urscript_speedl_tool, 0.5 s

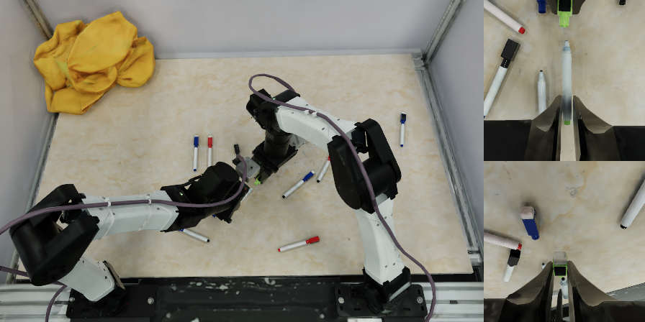R 25 924 466, -6 100 -7, 69 -1 -73, 12. L -44 922 392, 48 72 50, 73 -1 -69, 8. Camera 975, -3 87 48, 100 3 0

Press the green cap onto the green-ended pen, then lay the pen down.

speedl(in_tool([-0.005, 0.001, 0.001, 0.01, 0.01, -0.01]), a=5) # right
rq_move(255) # right
speedl(in_tool([0.000, 0.000, 0.000, 0.00, 0.00, 0.00]), a=5) # left
rq_move(255) # left
